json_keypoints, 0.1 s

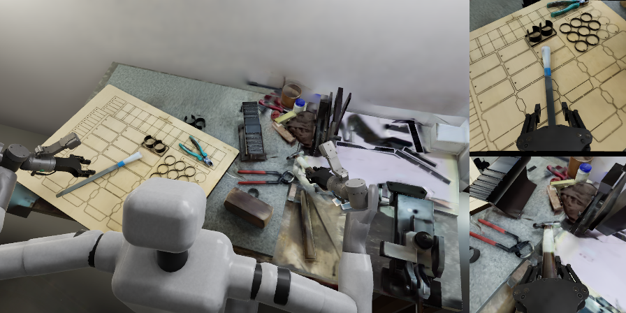R 476 -331 84, 61 45 -65, 59 -81 -1, 25. L 330 449 94, 45 -49 -75, -74 -68 0, 43. Camera -220 -187 1194, 53 10 -84, 20 -98 0
{"right": {"points": [402.8, -385.6, 161.3, 463.1, -313.0, 83.9, 489.6, -349.2, 83.6]}, "left": {"points": [276.2, 507.4, 184.2, 307.1, 427.6, 94.4, 353.2, 470.0, 94.4]}}

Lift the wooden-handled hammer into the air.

{"right": {"points": [403.5, -384.8, 179.8, 471.9, -321.9, 103.3, 483.8, -338.0, 103.3]}, "left": {"points": [276.3, 507.6, 184.2, 306.9, 427.5, 94.4, 353.3, 470.2, 94.3]}}
